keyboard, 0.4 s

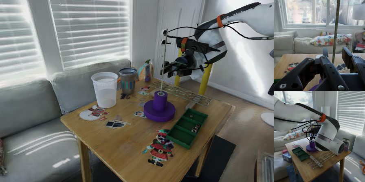R 121 241 591, -69 4 -72, -72 0 69, 32. Camera 424, 1 48 88, 100 -2 0

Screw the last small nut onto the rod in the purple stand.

> d21 f13 s7 i14 q7 l4 x1
